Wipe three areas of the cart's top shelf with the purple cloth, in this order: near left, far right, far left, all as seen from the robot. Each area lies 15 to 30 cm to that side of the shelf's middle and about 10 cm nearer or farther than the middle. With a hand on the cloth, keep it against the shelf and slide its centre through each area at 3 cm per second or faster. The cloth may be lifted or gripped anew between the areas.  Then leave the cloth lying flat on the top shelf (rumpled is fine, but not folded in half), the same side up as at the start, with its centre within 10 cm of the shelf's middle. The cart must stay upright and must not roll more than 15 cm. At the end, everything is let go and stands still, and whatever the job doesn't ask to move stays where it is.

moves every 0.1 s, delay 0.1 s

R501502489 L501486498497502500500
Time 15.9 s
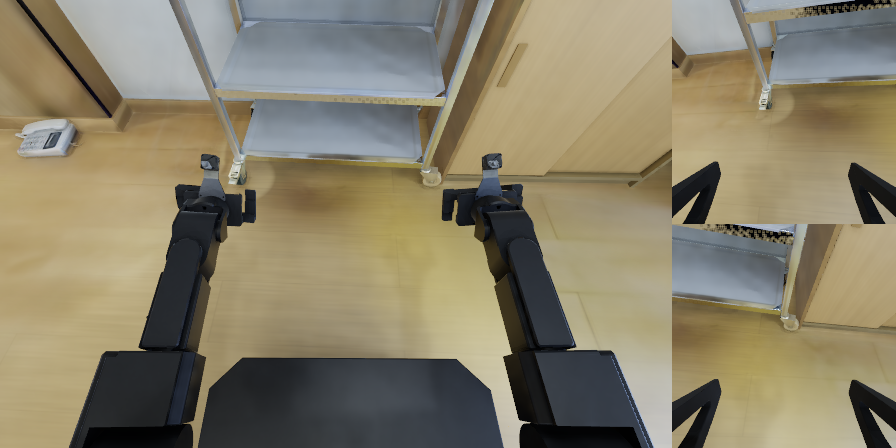C560 R571632349509554583599487499099e578607232 L438632350491553584599515501099e432607232

R502504479 L505470495495504500500
R502507470 L504451498499506500500
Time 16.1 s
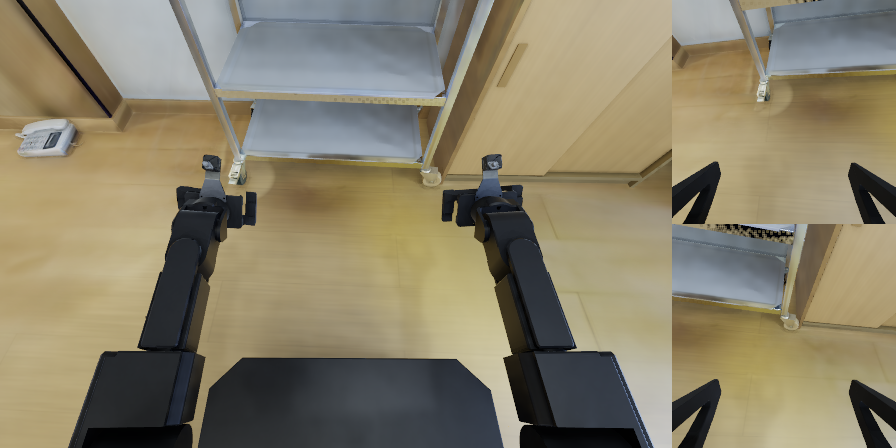C560 R571632347508555583599487499099e578607230 L439632348492559580599515499099e431607232

R504503478 L502459502502504500500
R505498481 L504460502501504501500
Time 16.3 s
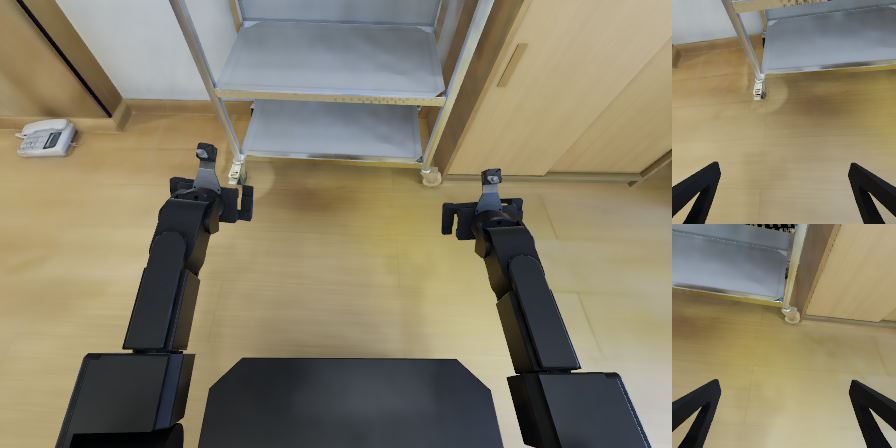C560 R571635341508556582599486500099e578608225 L439624347495561579599515495099e429606232

R505497479 L510462497497505500500
R505500472 L509452499499505500500
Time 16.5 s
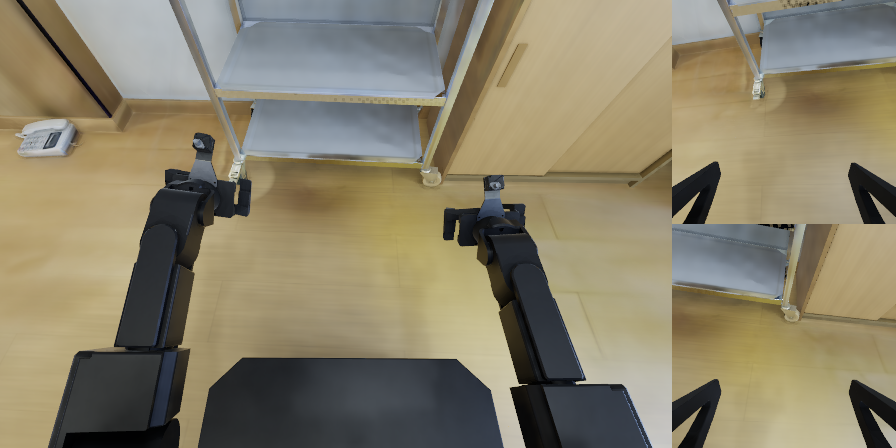C560 R571635338508555583599486499099e578608221 L440620346497565576599514492099e428606234

R504503478 L507461501501504500500
R504499480 L509462500501504500500
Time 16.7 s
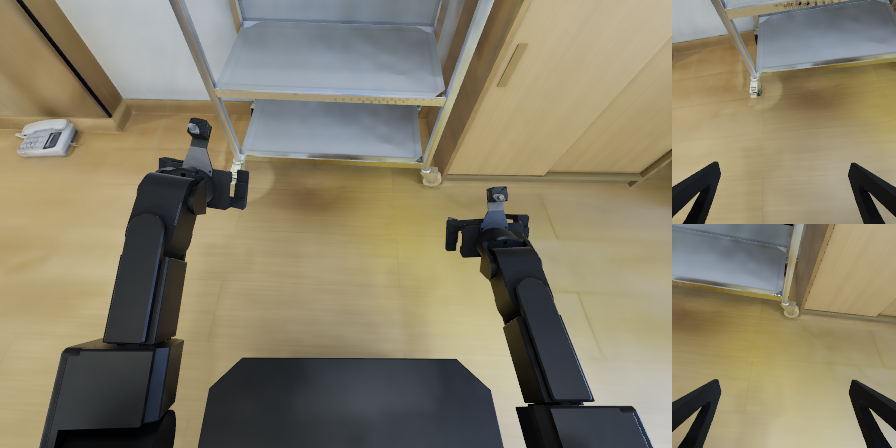C560 R572636333508556583599486499099e578607216 L442613345499567574598514489099e426605236

R504497478 L514464495496505500500
R505500472 L516455497499506500500
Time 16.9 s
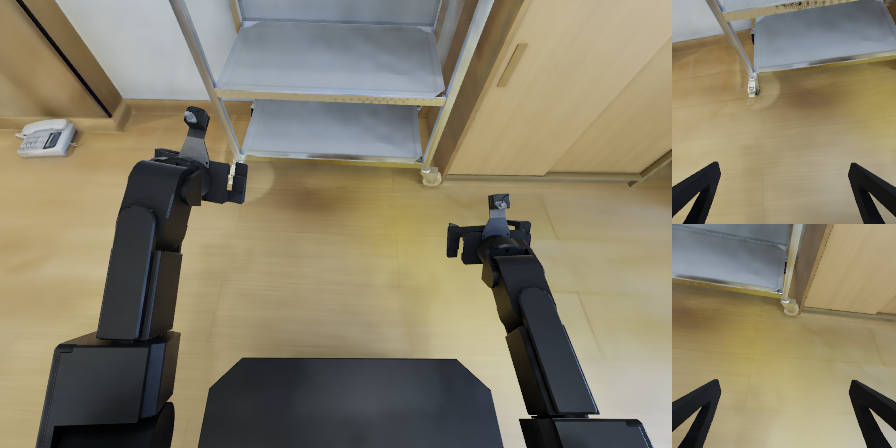C560 R572636329508555583599486499099e578607212 L443608343501570571598513486099e426604238

R504502478 L513462501502506500500
R504499481 L513467498500505500500
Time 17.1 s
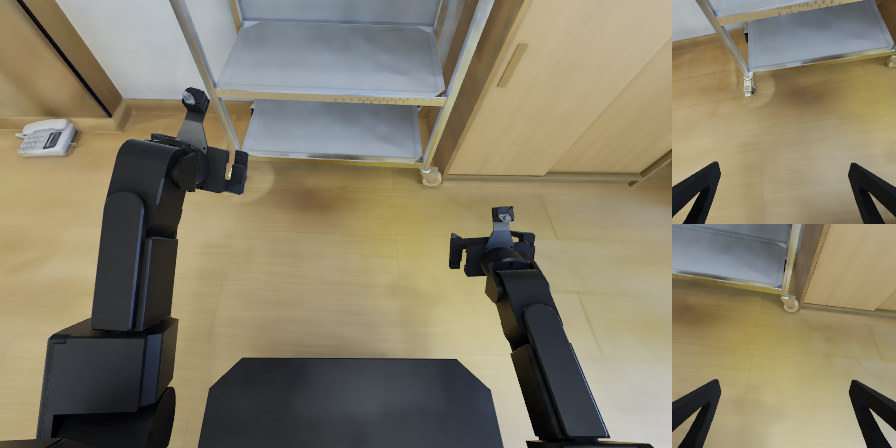C560 R572638324508556583599486499099e578606207 L446601343504572570598512482099e426604242

R504496479 L517468494496506500500
R505499471 L522457496499507500500
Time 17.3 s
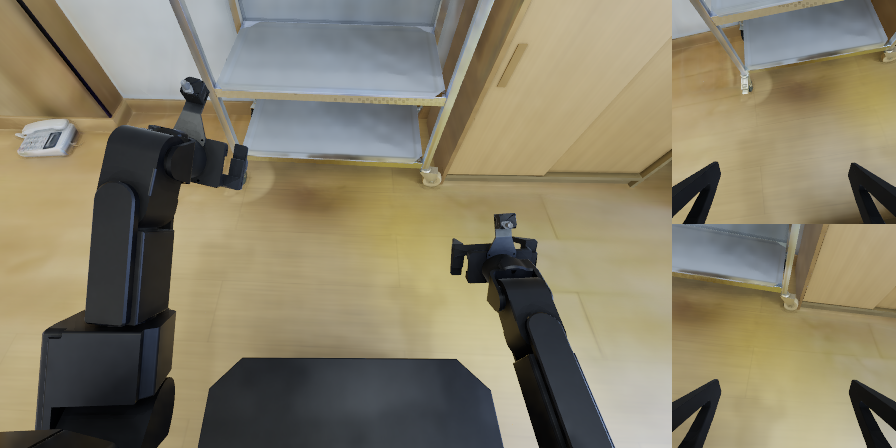C560 R572637321508555583599486499099e579605204 L447597341506575566597511479099e425603245

R504501478 L517466499501505500500e489489523
R504498480 L519470497500505500500e437457532
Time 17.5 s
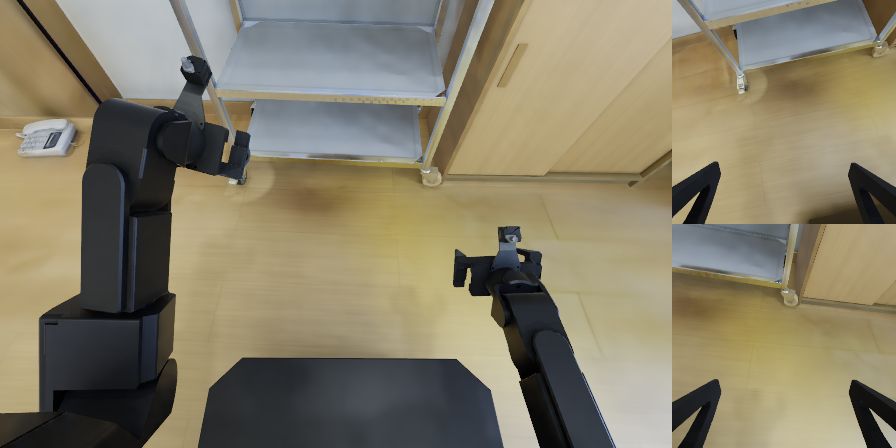C560 R573639315508556583599486500099e579604199 L451590341508576564596510476099e423600251

R504496478 L518471492496506502500
R505498471 L512462493498509509500
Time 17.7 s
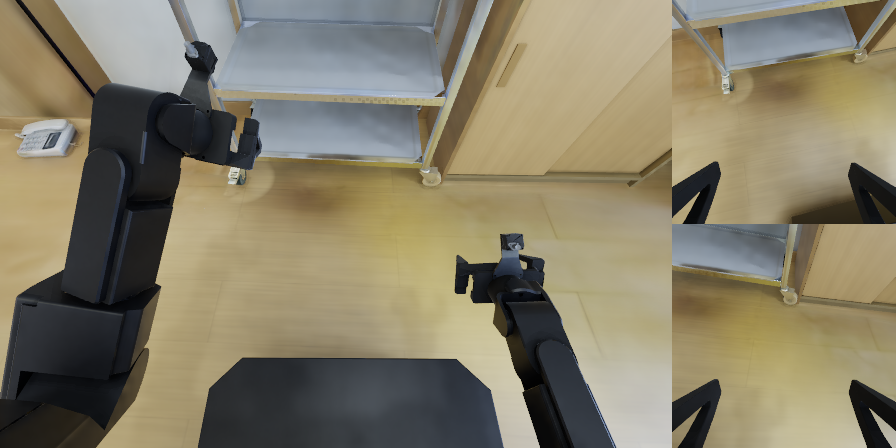C560 R573638312508555583599486499099e579603195 L455586340513579560596505474099e412591257

R504499478 L516470496500507504500e461437540
R504496481 L523476492498508503500e478442537
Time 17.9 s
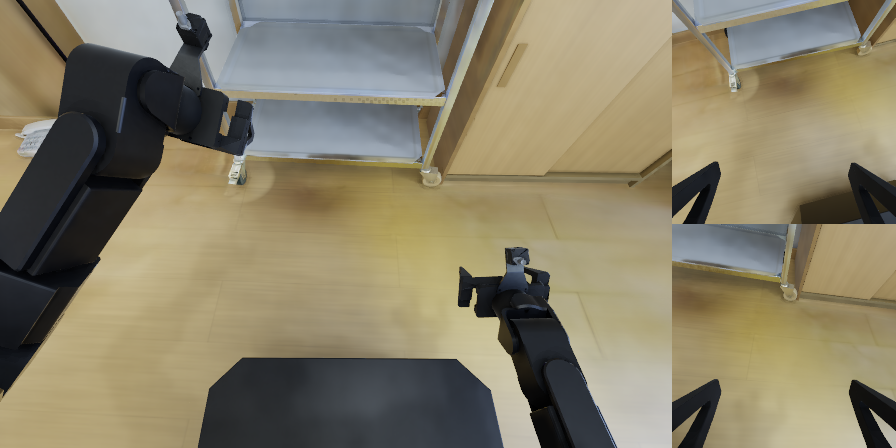C560 R573639306508556583599486499099e579601190 L455578340511580559596508472099e397575267

R504493479 L525478488494508501500
R505496471 L521464493498508503500
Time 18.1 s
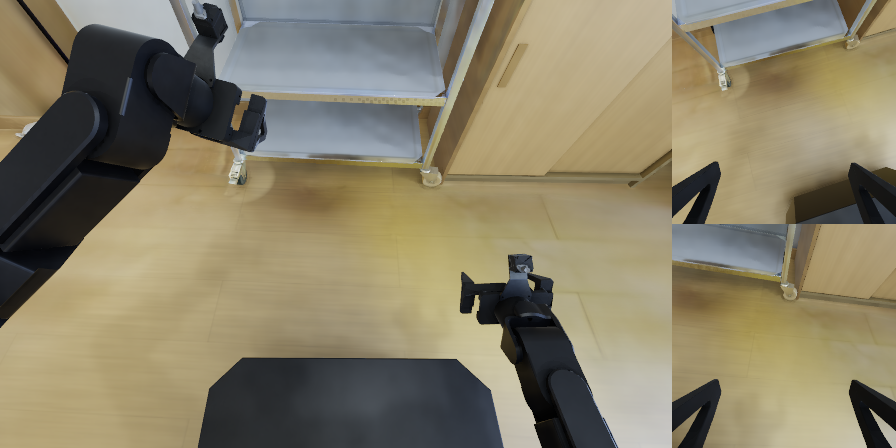C560 R573638303508555583599486499099e579599187 L461576338514583554594505467099e394564274

R504498479 L516473495499505501500
R504495481 L519479492498506502500e501455524
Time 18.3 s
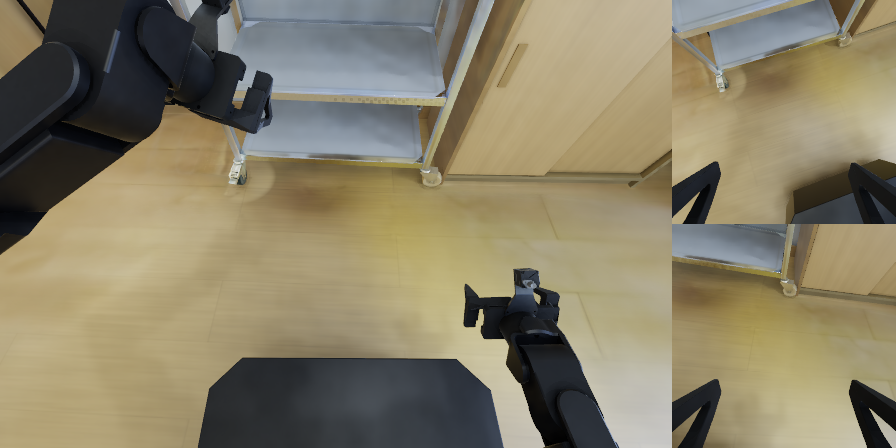C560 R574639297508556583599486499099e579597182 L465568338516584553593505464099e392552281

R504492479 L523480488494507501500e505451525
R504493471 L523465493499507502500
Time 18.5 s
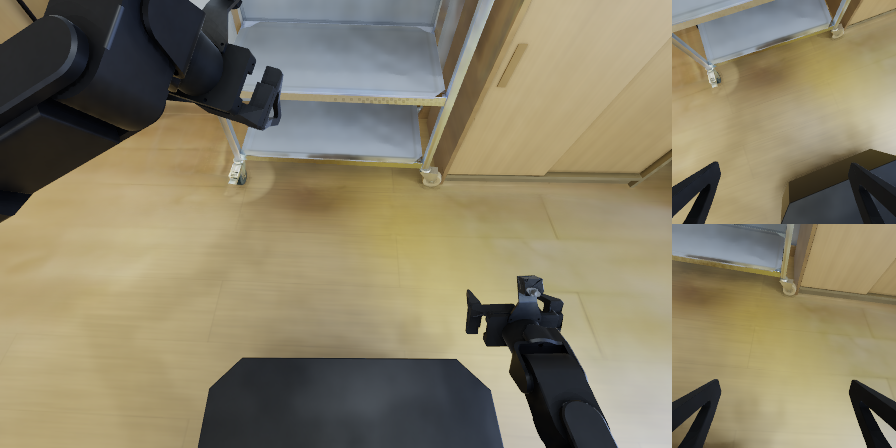C560 R574638294508555583599486499099e579595178 L469566335517587546592503460099e393544286

R504495479 L518475494499505500500
R503491482 L522483491497507501500e511468516
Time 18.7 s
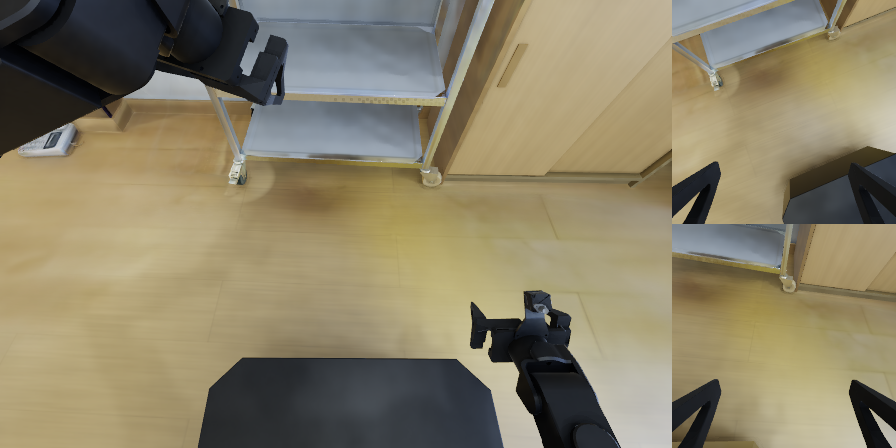C560 R574638288508556583599486499099e579592174 L471558335517587547591504459099e394534290

R504487481 L528481488494508501500e516461519
R504487475 L529468494498507501500
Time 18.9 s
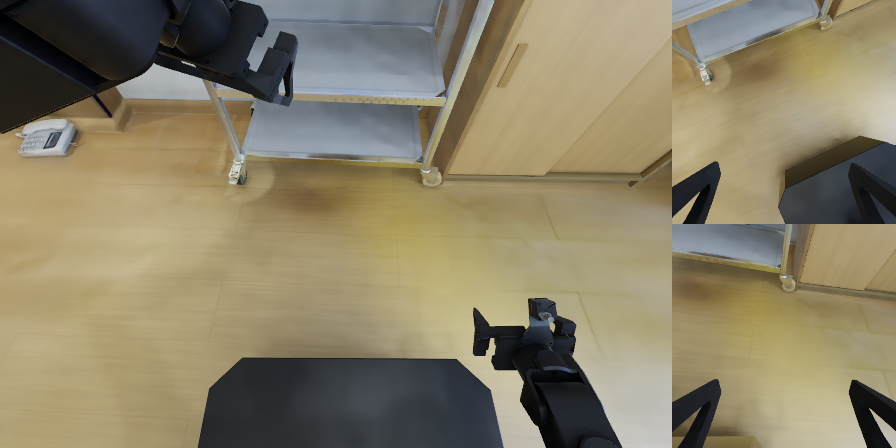C560 R574637285508555583599487499099e579590171 L474557332519590540590501455099e396528292

R503491480 L523477495498505500500
R502479481 L529477493498503500500
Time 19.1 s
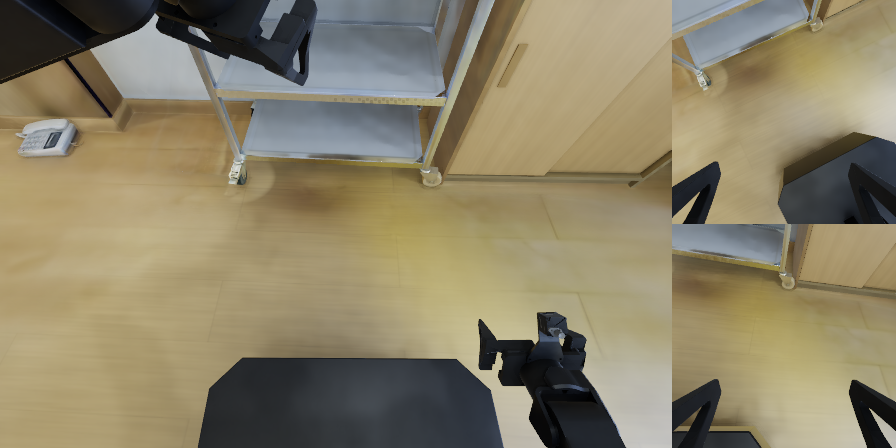C560 R575635280508556583599486499099e579586166 L480550331521590539587501451099e399521296

R503468477 L536467492e534449520
R503475483 L529470496503502501500e527460514
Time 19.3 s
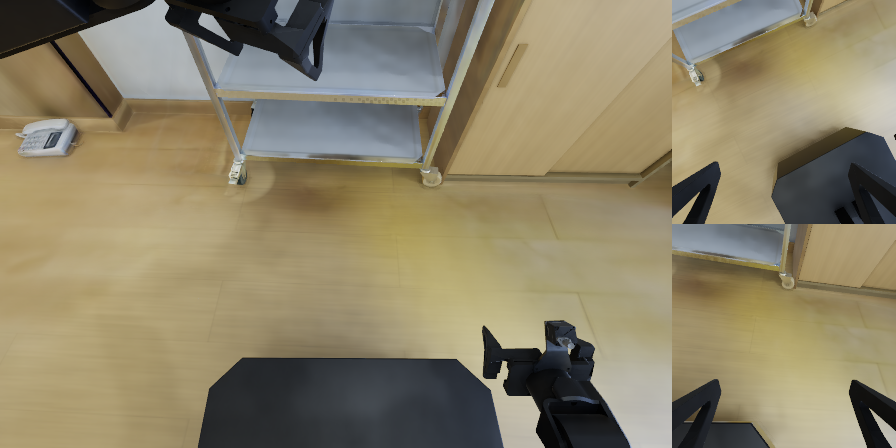C560 R575632276508555583599487499099e579583162 L485546329521591535588498452099e403514299

R502488495 L512488500504502501500
R501495503 L499508500
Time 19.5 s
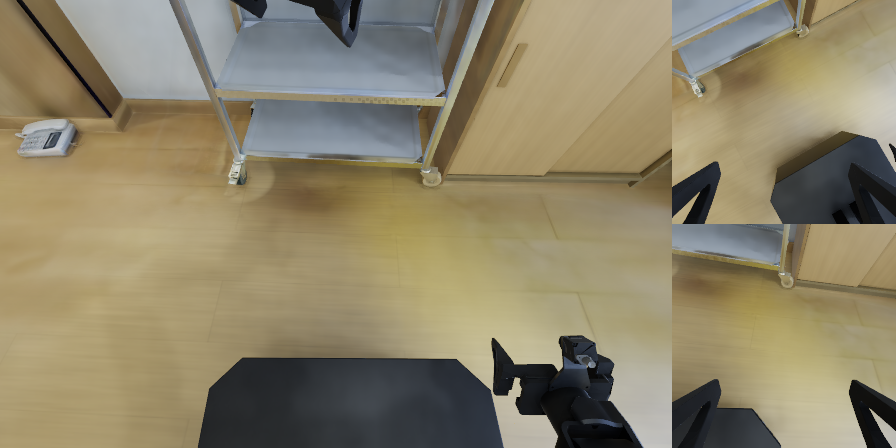C560 R575629271508556582599486499099e580579158 L491538328522590538586501449099e409506301

R501495504 L498508500
R501495504 L498506500
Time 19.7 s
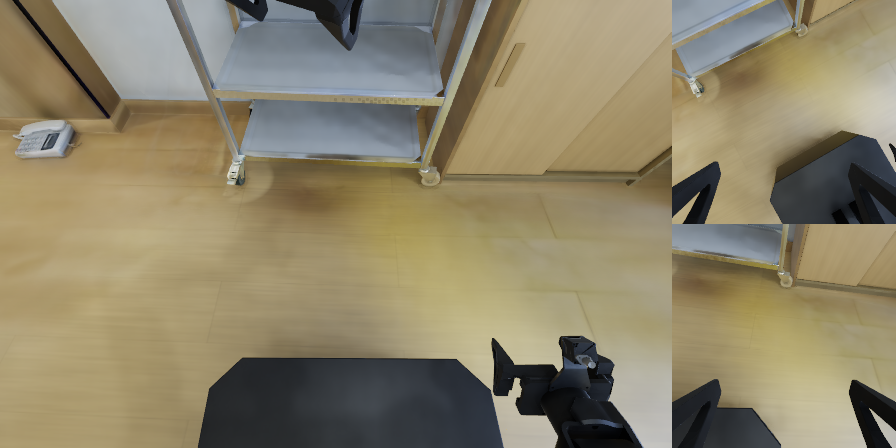C560 R575629271508556582599486499099e580579158 L491539328522590538586500449099e409507302

R501495504 L499506500
R501496503 L499504500
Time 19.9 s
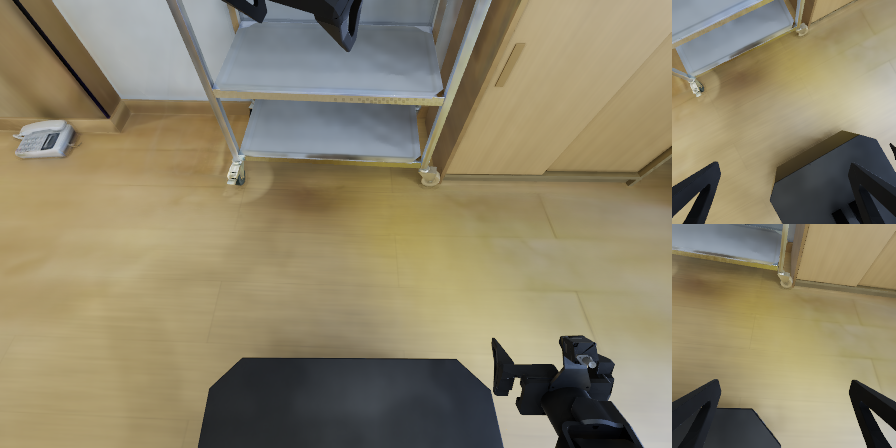C560 R575628271508556583599487499099e580579158 L491540328522590538586500449099e409507302

R501497502
R501499501
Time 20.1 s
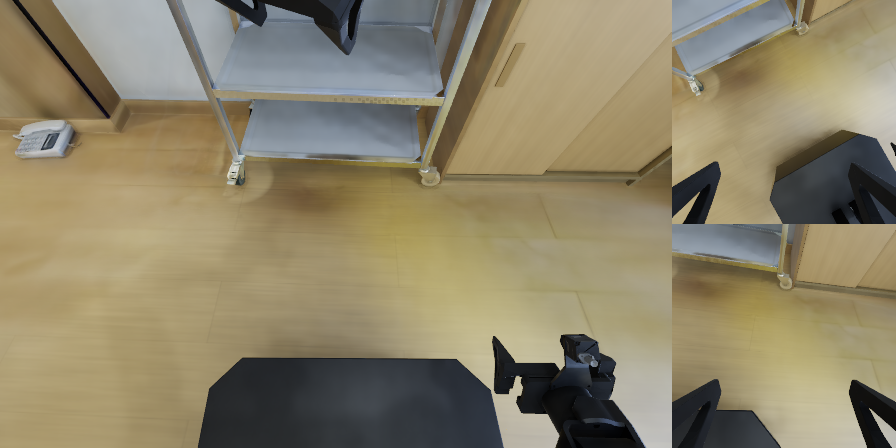C560 R575628272508555583599487499099e580579158 L491540328522590537586500449099e409507302

hold
hold
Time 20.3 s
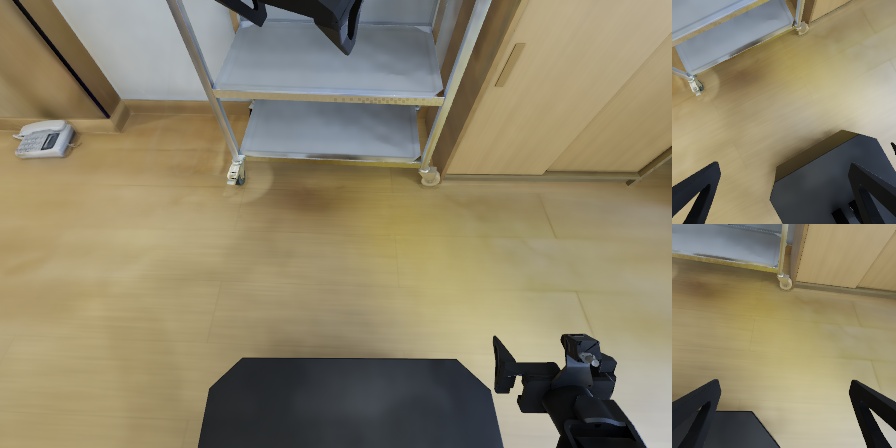C560 R575627272508555583599487499099e580579159 L491540328522590537586500449099e409507302

hold
B505499500
B510498499
B514497499
B518496499
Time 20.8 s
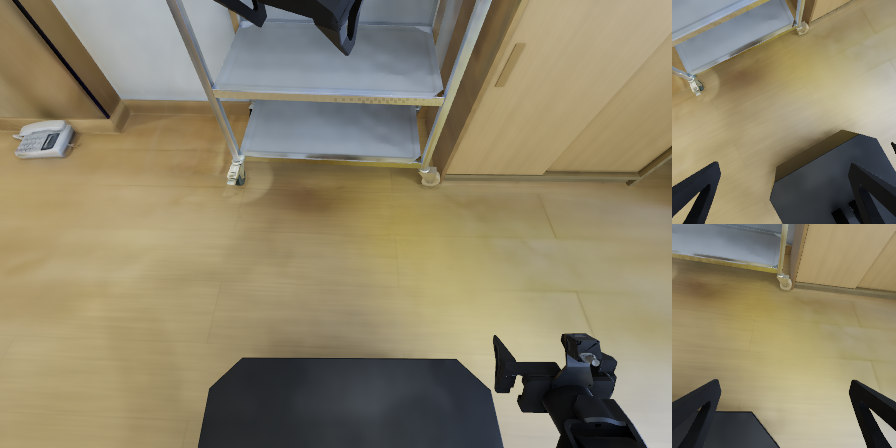C560 R575627272508555583599487499099e580579159 L491540328522590537586500449099e409507302

B520495500
B520495500
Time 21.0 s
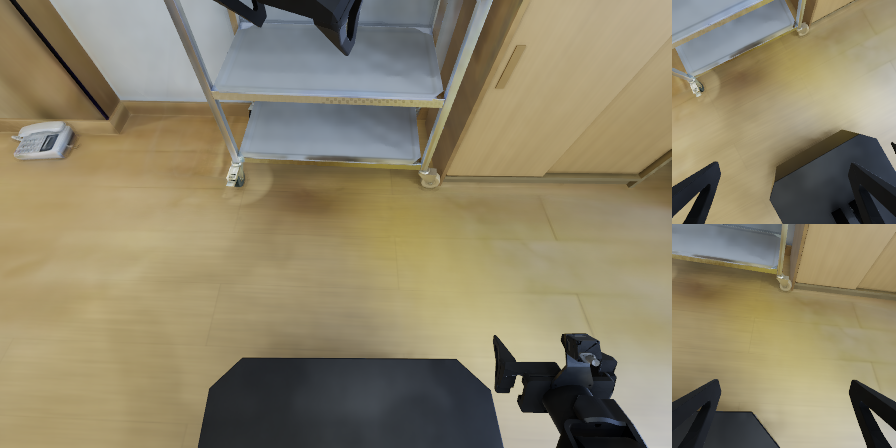C560 R575627272508555583599487499099e580579159 L491540328522590537586500449099e409507301

B521495499
B521495499
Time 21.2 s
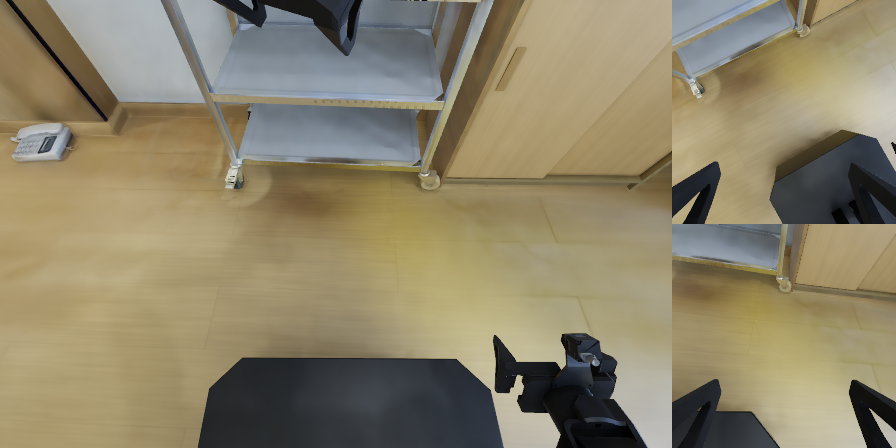C560 R576627272508555583599487499099e580579159 L491540328522590537586500449099e408507301

B521495499
B520495499
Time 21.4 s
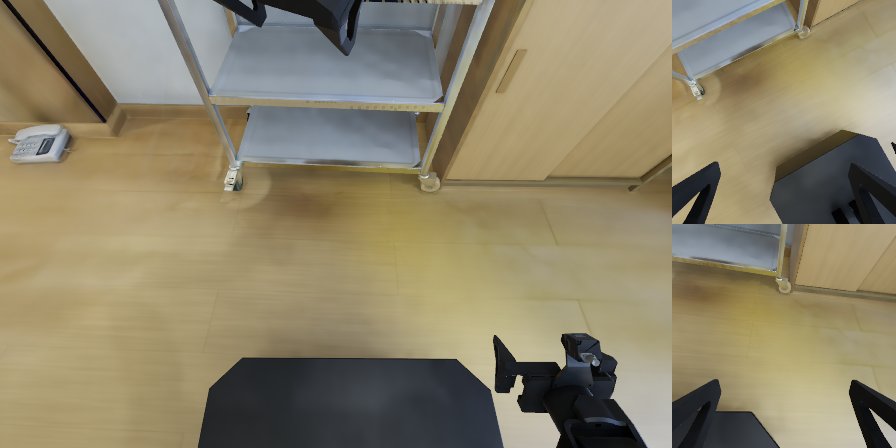C560 R576627272508555583599487499099e580579159 L491540328522590537586500449099e409507301

B520495499
B520495500
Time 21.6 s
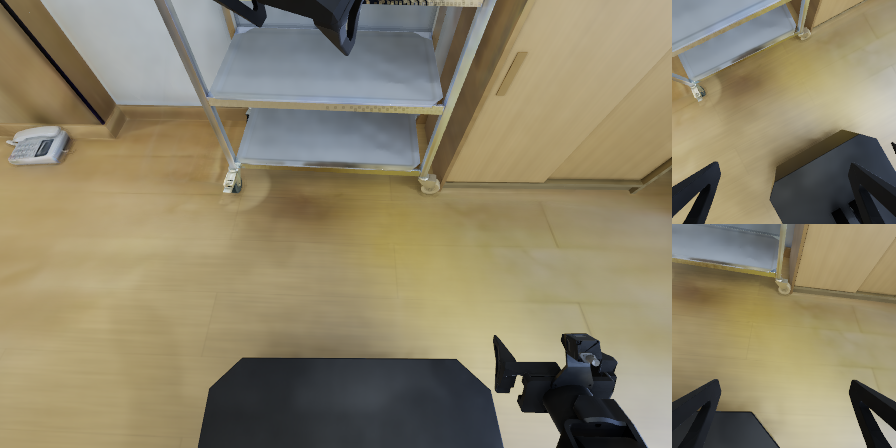C560 R576627272508555583599487499099e580579159 L491540328522590537586500449099e408507301

B520495500
B520495499
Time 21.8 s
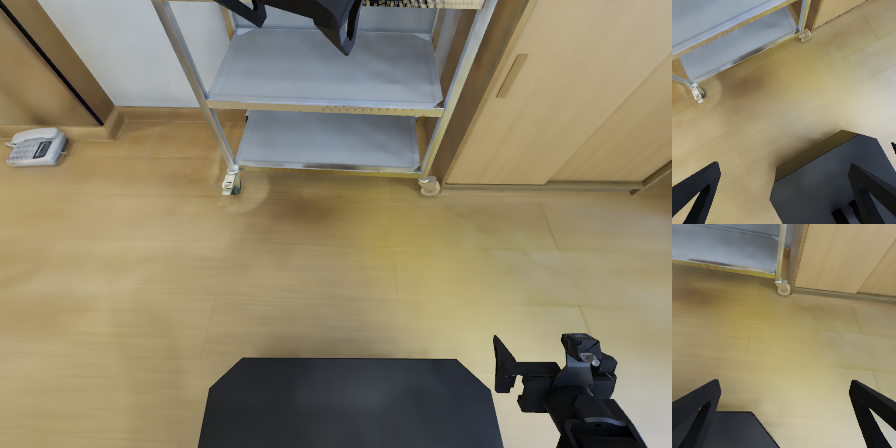C560 R576627272508555583599487499099e580579159 L491540328522590537586500449099e409507301

B520495499
B520495499
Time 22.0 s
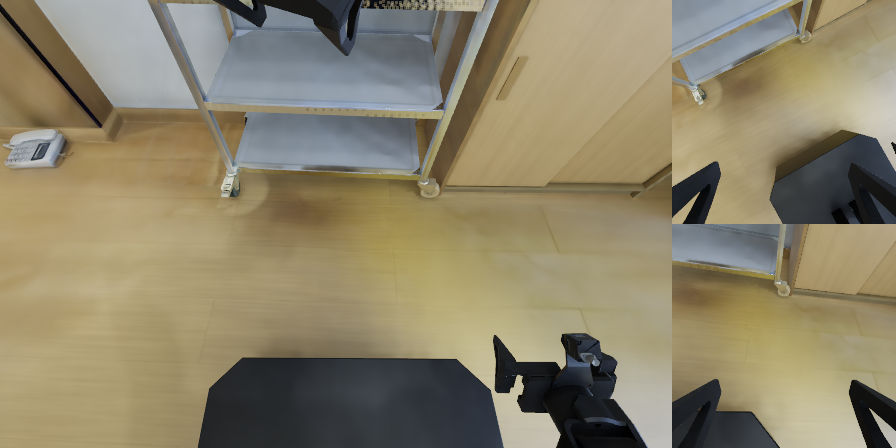C560 R576627272508555583599487499099e580579159 L491540328522590537586500449099e409507301

B520495499
B521495499
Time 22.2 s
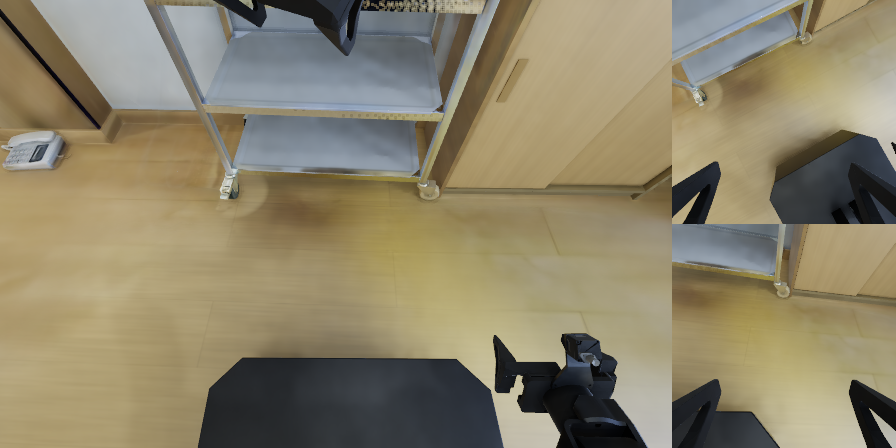C560 R576627272508555583599487499099e580579159 L491540328522590537586500449099e409507301

B521495499
B521495499
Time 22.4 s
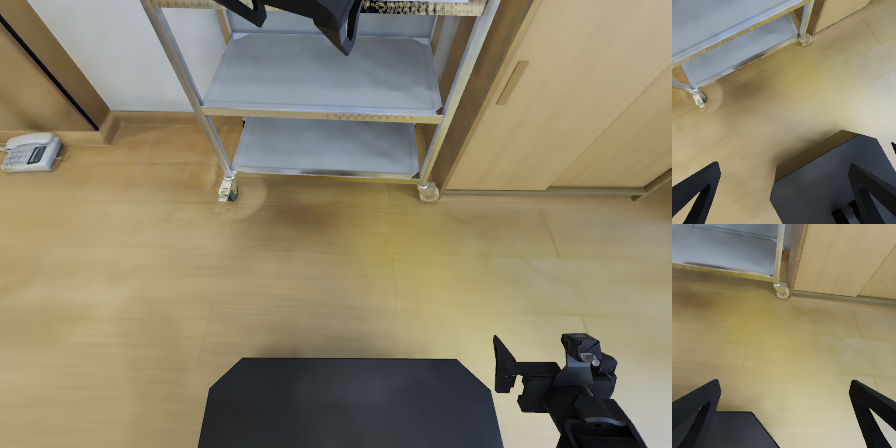C560 R576627272508555583599487499099e580579159 L491540328522590537586500449099e409507301

B521495499
B520495499
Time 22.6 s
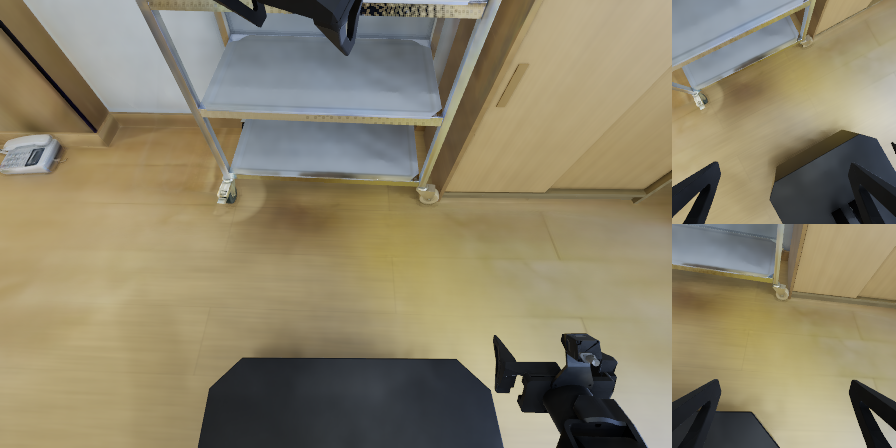C560 R576627272508555583599487499099e580579159 L491540328522590537586500449099e409507301

B520495499
B520495499
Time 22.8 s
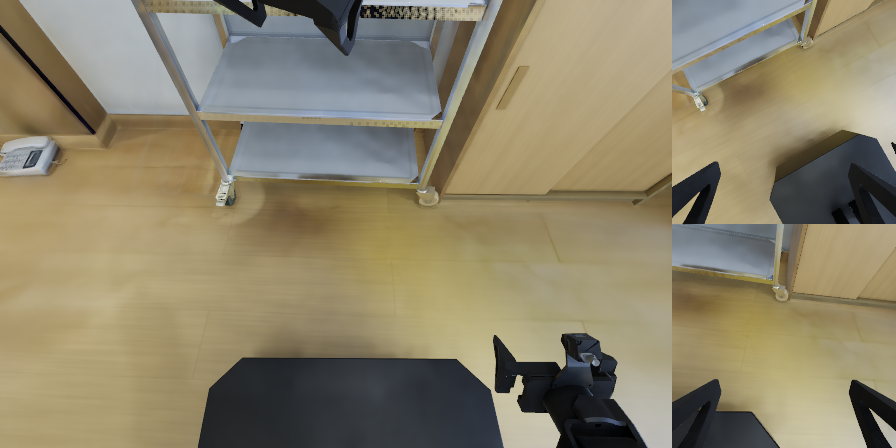C560 R576627272508555583599487499099e580579159 L491540328522590537586500449099e409507301

B520495499
B520495499
